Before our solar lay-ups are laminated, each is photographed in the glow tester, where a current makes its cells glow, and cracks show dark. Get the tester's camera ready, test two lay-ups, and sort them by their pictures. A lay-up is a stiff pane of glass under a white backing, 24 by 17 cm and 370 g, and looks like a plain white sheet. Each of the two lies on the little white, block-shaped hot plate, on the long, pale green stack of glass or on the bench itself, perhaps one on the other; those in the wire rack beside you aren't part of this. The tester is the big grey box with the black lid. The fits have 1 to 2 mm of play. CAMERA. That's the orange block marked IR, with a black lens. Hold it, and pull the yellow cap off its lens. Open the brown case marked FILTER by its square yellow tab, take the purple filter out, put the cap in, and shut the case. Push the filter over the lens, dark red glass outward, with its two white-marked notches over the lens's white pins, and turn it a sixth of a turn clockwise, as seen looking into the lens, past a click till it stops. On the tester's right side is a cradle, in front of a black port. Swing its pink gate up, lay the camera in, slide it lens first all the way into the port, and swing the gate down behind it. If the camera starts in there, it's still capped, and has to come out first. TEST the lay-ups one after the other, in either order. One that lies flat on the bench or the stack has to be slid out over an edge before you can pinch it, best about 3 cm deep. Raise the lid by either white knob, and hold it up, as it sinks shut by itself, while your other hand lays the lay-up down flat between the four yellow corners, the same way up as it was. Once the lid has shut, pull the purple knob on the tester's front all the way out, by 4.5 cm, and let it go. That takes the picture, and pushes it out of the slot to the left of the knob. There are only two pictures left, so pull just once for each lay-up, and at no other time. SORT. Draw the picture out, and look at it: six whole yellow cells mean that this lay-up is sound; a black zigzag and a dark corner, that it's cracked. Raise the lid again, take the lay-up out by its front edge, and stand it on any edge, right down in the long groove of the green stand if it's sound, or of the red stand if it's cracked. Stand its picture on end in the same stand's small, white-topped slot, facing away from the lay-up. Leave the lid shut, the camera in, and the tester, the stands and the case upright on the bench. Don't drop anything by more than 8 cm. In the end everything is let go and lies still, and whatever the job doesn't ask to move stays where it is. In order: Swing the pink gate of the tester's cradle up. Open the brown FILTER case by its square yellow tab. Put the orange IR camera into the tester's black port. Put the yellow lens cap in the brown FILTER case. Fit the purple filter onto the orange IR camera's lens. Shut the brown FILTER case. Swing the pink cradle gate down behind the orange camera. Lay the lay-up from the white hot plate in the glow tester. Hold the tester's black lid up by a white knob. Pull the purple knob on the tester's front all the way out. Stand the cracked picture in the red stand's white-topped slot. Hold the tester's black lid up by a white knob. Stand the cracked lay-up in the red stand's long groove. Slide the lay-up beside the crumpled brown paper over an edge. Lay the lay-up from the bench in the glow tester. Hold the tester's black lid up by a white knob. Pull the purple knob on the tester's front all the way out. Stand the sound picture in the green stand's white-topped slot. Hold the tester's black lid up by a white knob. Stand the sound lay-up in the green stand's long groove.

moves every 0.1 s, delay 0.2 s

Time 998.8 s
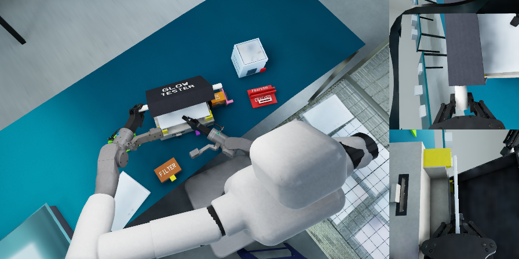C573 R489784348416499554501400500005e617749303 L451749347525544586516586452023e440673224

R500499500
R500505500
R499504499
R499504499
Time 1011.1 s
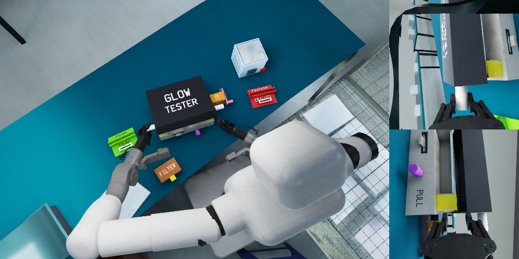C573 R530786344416503554499400504035e652738300 L456774334524543587516587453023e439678232

R512502500500500500507 L500510500e499502516
R513503501 L500511500e499502517
R512503501 L500511498
R512503500 L499511497
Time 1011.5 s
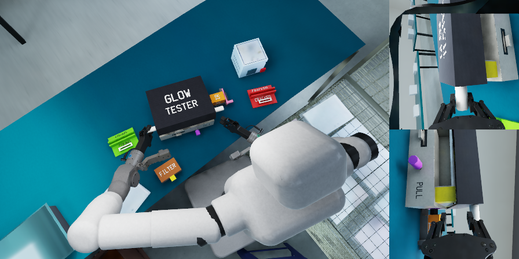C573 R535786345416502555499400504041e655736300 L456778333524543587516587453023e439679236

R510502499 L499509499
R509502500 L500507500
R508502500 L500506500
R508502500e505497495 L500505500
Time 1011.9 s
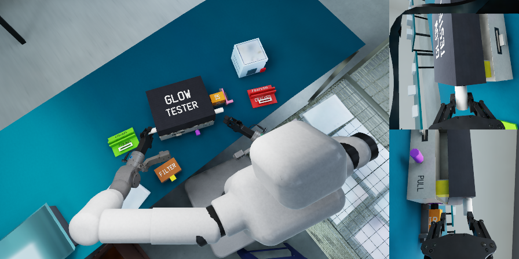C573 R538786346416503555499400504041e657735300 L456782332524543587516586452023e438681239

R507502499e505497495 L499505500
R507503499 L499505500
R506502498 L499504500
R505502499 L500503501
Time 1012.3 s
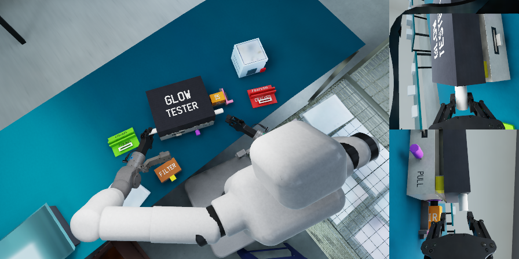C573 R541786347416502555499400504041e658734299 L456784332524543587516587452023e438682241

R505502499 L500503501
R505502499 L500503501
R505503498 L499502501
R503502498
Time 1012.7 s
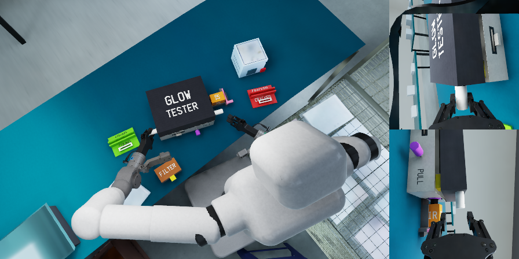C573 R542786347416503555499400504041e659733300 L456786332524543587516586452023e439683242

R502502498 L499501501
R502502498 L499502501
R502502498 L500502501
R502502498 L500503501
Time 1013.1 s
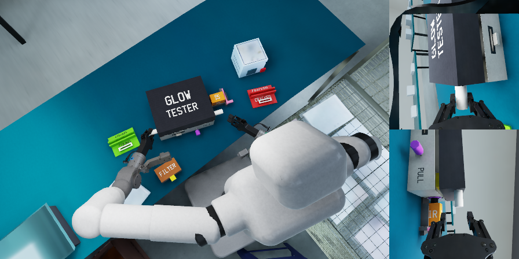C573 R543786348416503555499400504041e659733300 L456786332524544587516586452023e439683243

R501501498 L499503500
L499503500
L499503500
L499504500
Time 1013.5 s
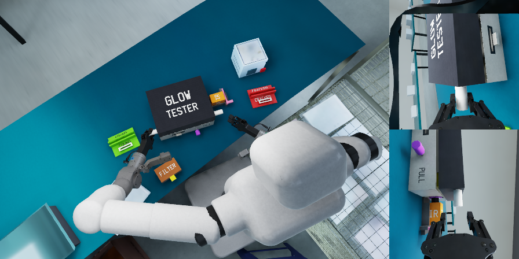C573 R543787347416503555499400504041e660732299 L456787332524543587516587453023e439683246

L500503500
hold
hold
L499500500500500500517
